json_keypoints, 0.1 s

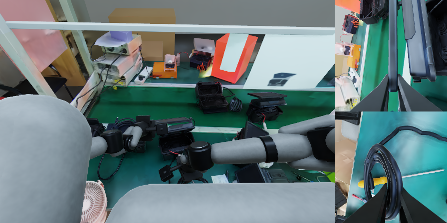R 287 -30 96, -14 -5 -99, 94 29 -15, 13. L 492 101 189, 68 -50 -53, -66 -10 -75, 11. Base. Camera 64 59 713, 70 -1 -72, -1 -100 1
{"right": {"points": [303.7, -23.7, 214.5, 271.5, -34.7, 98.2, 303.1, -24.9, 93.3]}, "left": {"points": [410.0, 161.5, 253.0, 481.7, 99.5, 177.7, 502.1, 102.6, 201.1]}, "base": [0.0, 0.0, 0.000]}

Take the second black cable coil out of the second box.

{"right": {"points": [303.7, -22.8, 214.3, 253.3, -39.3, 100.8, 321.2, -18.0, 90.3]}, "left": {"points": [410.2, 161.7, 253.1, 485.5, 100.2, 182.0, 498.6, 102.2, 196.9]}}
